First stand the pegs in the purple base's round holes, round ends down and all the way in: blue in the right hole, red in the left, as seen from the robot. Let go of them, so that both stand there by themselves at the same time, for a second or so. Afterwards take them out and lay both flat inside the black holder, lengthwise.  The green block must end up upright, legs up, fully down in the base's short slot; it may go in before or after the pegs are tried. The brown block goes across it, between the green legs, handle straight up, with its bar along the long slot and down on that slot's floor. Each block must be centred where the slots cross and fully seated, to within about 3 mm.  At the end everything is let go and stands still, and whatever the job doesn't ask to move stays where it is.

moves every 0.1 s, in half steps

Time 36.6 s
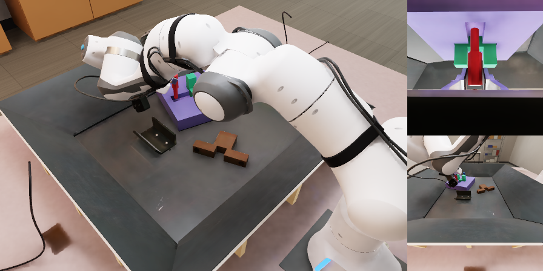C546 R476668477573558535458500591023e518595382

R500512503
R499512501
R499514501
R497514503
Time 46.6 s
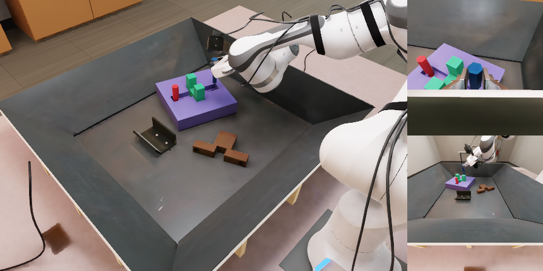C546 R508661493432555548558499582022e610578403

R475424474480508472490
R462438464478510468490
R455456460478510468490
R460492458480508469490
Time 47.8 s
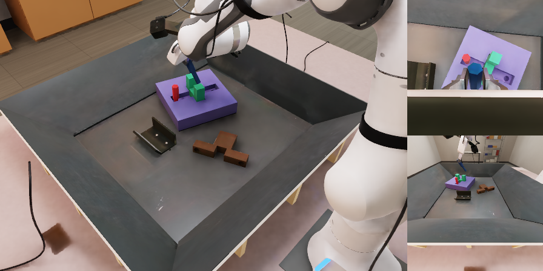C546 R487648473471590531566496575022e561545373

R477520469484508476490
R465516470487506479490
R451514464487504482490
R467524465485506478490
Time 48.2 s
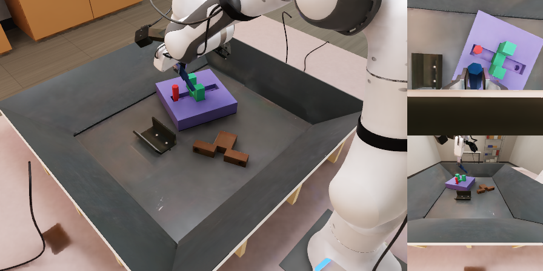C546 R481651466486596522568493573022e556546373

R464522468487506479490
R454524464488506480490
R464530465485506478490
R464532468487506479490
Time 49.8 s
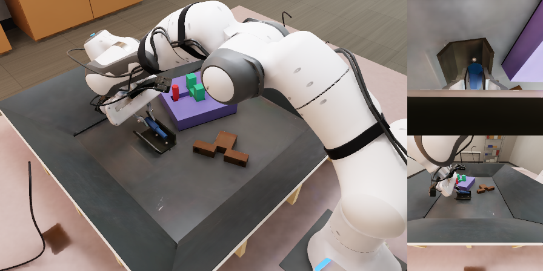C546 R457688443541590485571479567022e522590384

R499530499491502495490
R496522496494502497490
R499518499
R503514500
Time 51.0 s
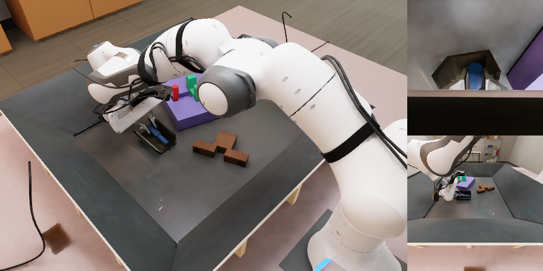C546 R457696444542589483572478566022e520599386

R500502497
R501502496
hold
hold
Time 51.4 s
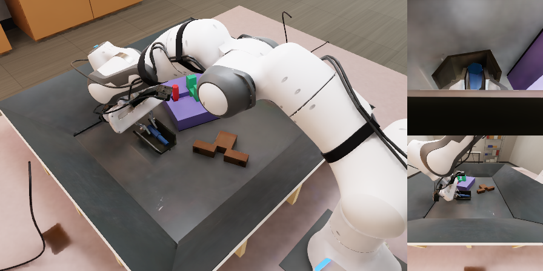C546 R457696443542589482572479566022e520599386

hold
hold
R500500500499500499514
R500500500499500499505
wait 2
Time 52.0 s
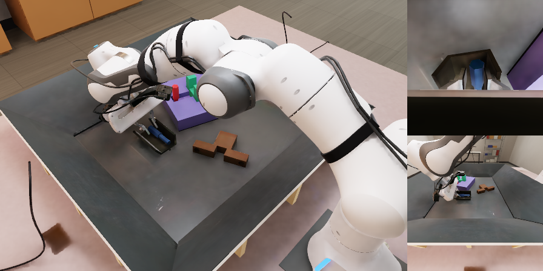C546 R457696443543589482572479567027e520599386

hold
hold
hold
R497482497
R494464494
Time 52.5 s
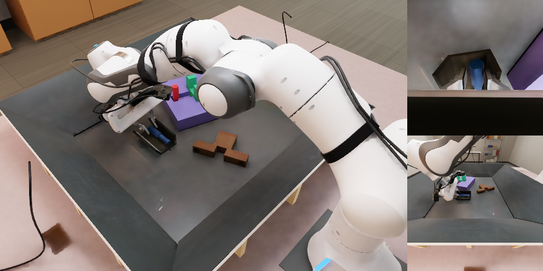C546 R457695443543589482572479567027e520599386

R494440494499492499500
R498430496497484494500
R510440510496474490500
R516450524493468490500
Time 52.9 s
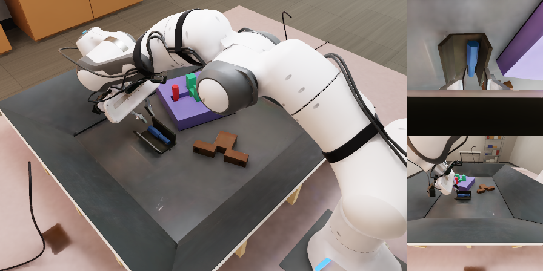C546 R457682444548586486560479577027e520595384

R522464538493466490500
R525466541493466490500
R525470543493466490518
R526470545493466490518
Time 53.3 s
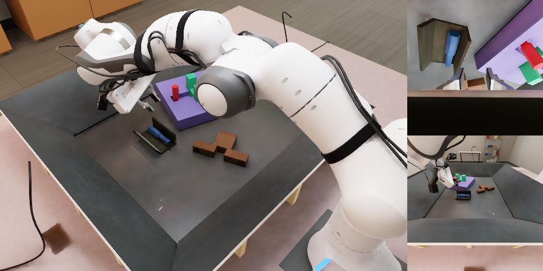C546 R462675452556582494537481591039e519598385

R528476549494466489510
R528478549493466487500
R526482548491466489500
R526484548493466490500
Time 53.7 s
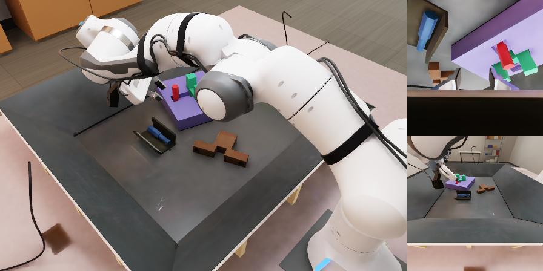C546 R467671462563578504511486598044e520600386

R529486547493466490500
R528488543493466490500
R516494527497480494500
R515498522498482496500
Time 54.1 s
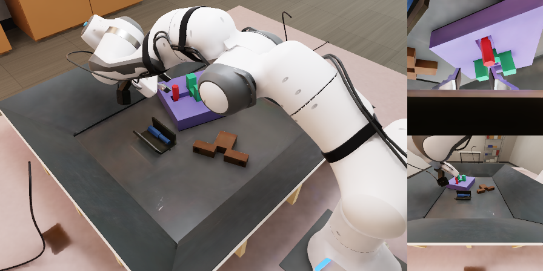C546 R472669470565575513491490599044e521596386

R515496525496478493500
R518496528496478493500
R510498515497488497500
R507500510500488497500
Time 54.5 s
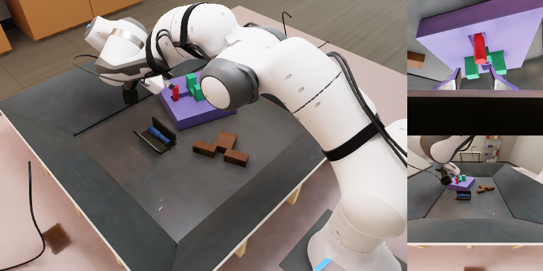C546 R474669474566573519478494597044e522594386

R507500510498484496500
R509502514497484494500
R510502515496486496500
R507500513497490497500
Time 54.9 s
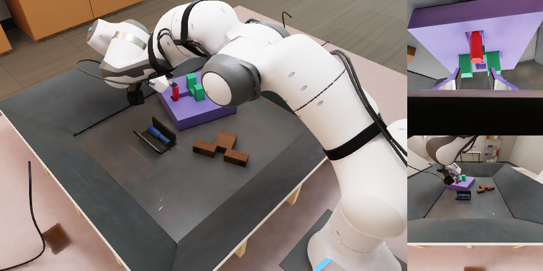C546 R475669476565572524468497595044e523591386

R506504508498486496500
R506506506497480494500
R503504503500486497500
hold
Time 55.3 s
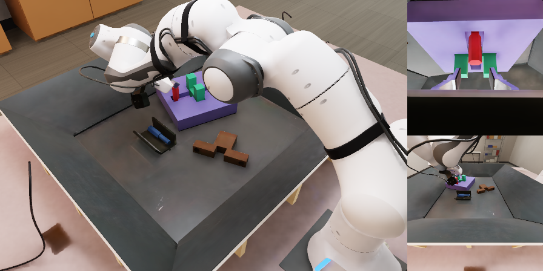C546 R476670477565571529459499591044e523589386

R501496501
hold
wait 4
R500514500
R500530500
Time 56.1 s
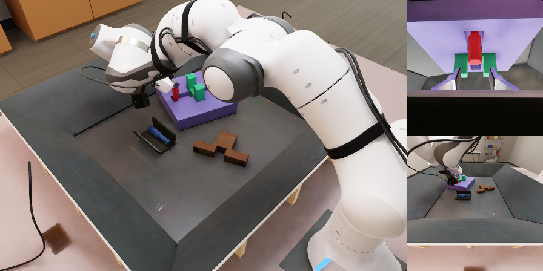C546 R476671477565570530459499591044e523589386

R500544500
R499546501
R497530503
R497518503
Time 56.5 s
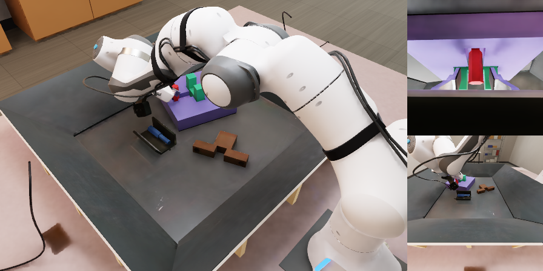C546 R476679477565570530459499591044e522593386

R499506501
hold
R499500501500502500460
R499500501500502500460
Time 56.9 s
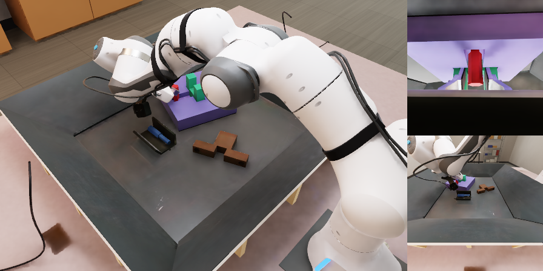C546 R476680477565570530460499591026e522593387

R499502501497502500470
R500502500497500500478
R500502500500500500478
R501502499500500500478
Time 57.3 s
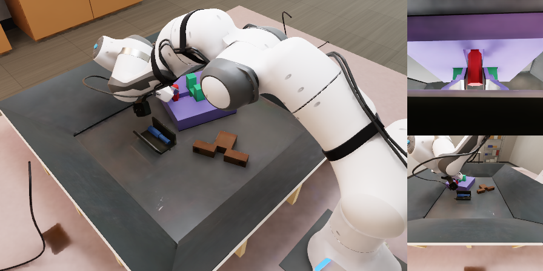C546 R476680477565570529460499592023e522594387

R501484499
R500464500
R500440500
R501428499
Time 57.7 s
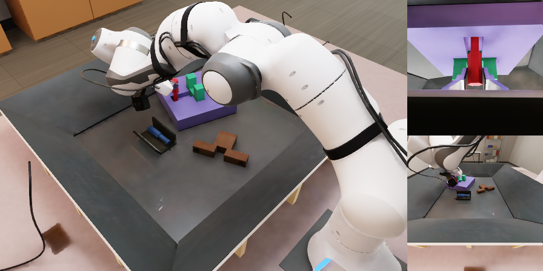C546 R476672478565571529460499592023e523590386

R500442494502504507490
R500456494503508511490
R498478484506514523490
R495490476509518528490
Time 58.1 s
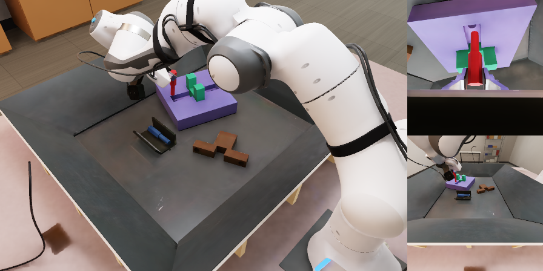C546 R475664476558577527468491594023e526581384

R495498462509520531490
R492498456509520531490
R488504452509518534490
R489506451509518531490
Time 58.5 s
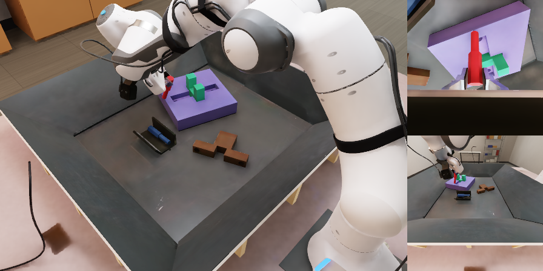C546 R472664467543587525486479597023e532568380

R492508448509520531490
R489508445509520531490
R489510445511518532490
R488512444511518532490
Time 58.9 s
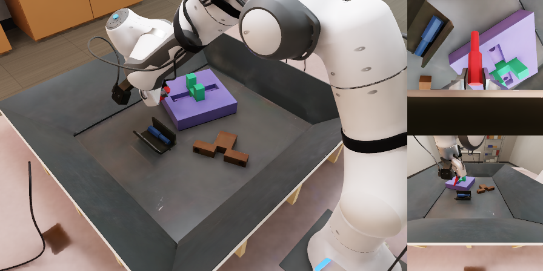C546 R469667456525593527507471595023e538558375

R488514444511518532490
R488514444509520531490
R489516445509520531490
R489518448509518531490
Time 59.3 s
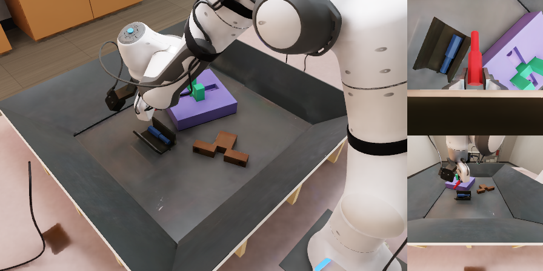C546 R466670444508595530528469591023e541553370

R489522451512518531490
R491522452512518531490
R489526454512518531490
R489528456512520531490
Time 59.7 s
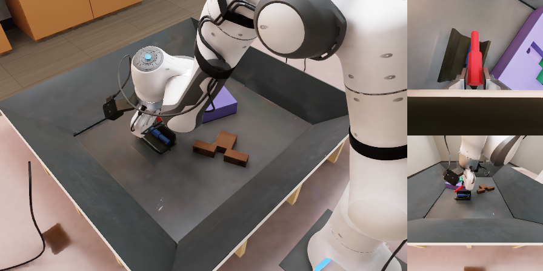C546 R463676434491592537548471583023e539551365

R489534465512520531490
R488538469512518531490
R494542483509514525490
R498538493507510518490
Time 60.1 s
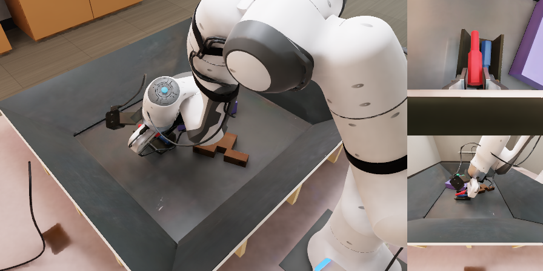C546 R462684428478587545563478574023e528557355

R499532501506508514490
R497518503506504508490
R497514503
R500510506
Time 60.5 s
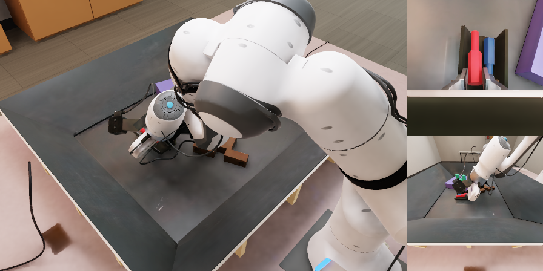C546 R462689428476584548567479572023e518566346

R503512508
R500516506
R497514503
R497512503
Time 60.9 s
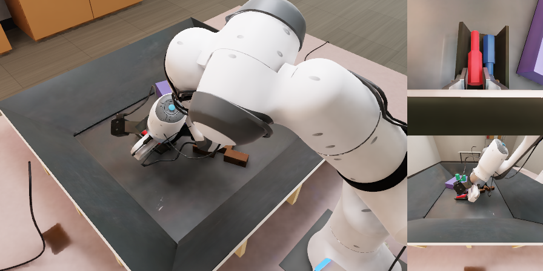C546 R463692428475585548566479572023e516569346

R500510503
R499506504
R497500503
R496498502
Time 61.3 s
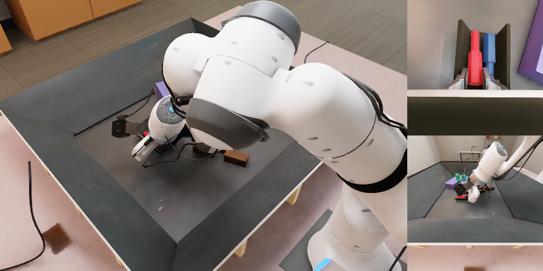C546 R463693429475584548566479572023e515570346

hold
hold
R499498501500500500514
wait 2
R499500499500500500492
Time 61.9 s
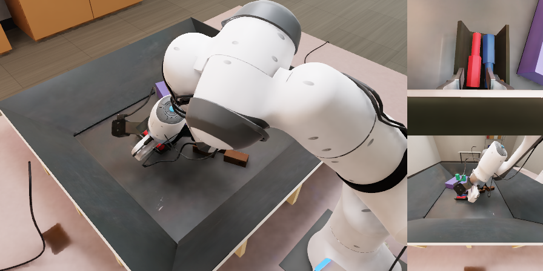C546 R463693429475584548566479572033e515570346

R499500499500500500491
R500500500500500500495
hold
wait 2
R497480497
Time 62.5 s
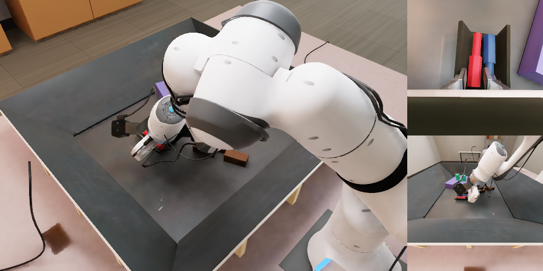C546 R463693429475584548566479572027e516569346

R494462494
R498448493494506500500
R505450491489514500500
R523470500482522499500
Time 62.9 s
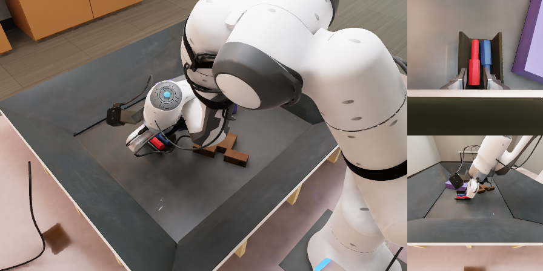C546 R462682428478586545572483567027e527557353

R537488502477528498500
R550506500473532499500
R552500500475532501500
R559496502476530499500
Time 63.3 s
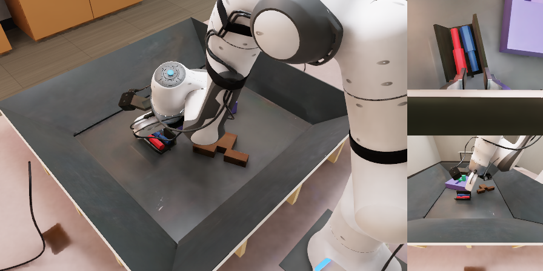C546 R473681429488593534586493550027e541550364

R564498503476530499500
R565504504476530502540
R567504503476530502540
R569504503476530502538
